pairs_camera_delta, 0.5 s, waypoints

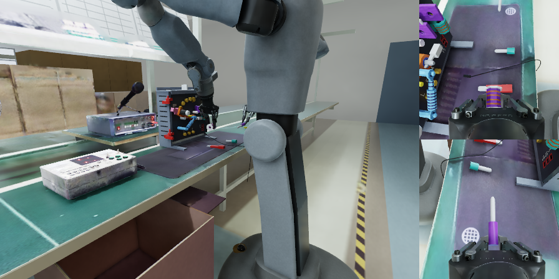R 217 -101 1389, -39 92 -6, -83 -32 45, 18. L 11 -65 1049, 15 72 68, 89 20 -42, 26. Camera 309, 0 -97 -24

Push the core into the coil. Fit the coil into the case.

R: position x=-74 y=-49 z=-16 rotation rx=+17.4 ry=-7.8 rz=+27.4 grip=-18 | L: position x=-13 y=-129 z=+113 rotation rx=+13.6 ry=-0.1 rz=+24.8 grip=-26
